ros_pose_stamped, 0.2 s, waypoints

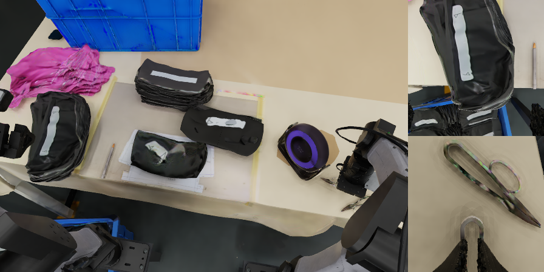R 274 -397 30, -10 -23 -97, -94 35 1, 11. L 199 447 248, 45 10 -89, 0 -99 -12, 93. Camera 23 -20 752, 43 7 -90, 16 -99 0
right_pose: {position: {x: 0.2739, y: -0.3967, z: 0.0301}, orientation: {x: 0.566, y: -0.814, z: 0.068, w: 0.110}}
right_gripper: {position: 0.0112}
left_pose: {position: {x: 0.1994, y: 0.4475, z: 0.2477}, orientation: {x: -0.971, y: 0.016, z: -0.232, w: 0.057}}
left_gripper: {position: 0.0929}

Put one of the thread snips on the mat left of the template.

right_pose: {position: {x: 0.2748, y: -0.3966, z: 0.1297}, orientation: {x: 0.560, y: -0.816, z: 0.116, w: 0.087}}
right_gripper: {position: 0.0000}
left_pose: {position: {x: 0.1994, y: 0.4475, z: 0.2477}, orientation: {x: -0.971, y: 0.016, z: -0.233, w: 0.056}}
left_gripper: {position: 0.0940}
